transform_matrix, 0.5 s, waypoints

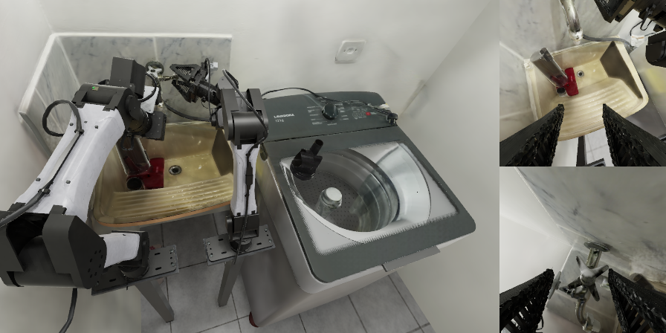R 490 -30 461, 51 83 23, 40 0 -92, 78. L 277 59 429, 58 -19 -79, -31 -95 1, 56. Camera -255 15 904, 58 -30 -76, -29 -94 15
right matrix: 0.759 0.399 0.515 0.490 -0.562 0.002 0.827 -0.030 0.329 -0.917 0.226 0.461; gripper: 0.078
left matrix: 0.758 -0.307 0.575 0.277 -0.238 -0.952 -0.194 0.059 0.607 0.010 -0.795 0.429; gripper: 0.056

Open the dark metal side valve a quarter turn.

right matrix: 0.748 0.423 0.511 0.480 -0.567 0.009 0.824 -0.053 0.344 -0.906 0.247 0.457
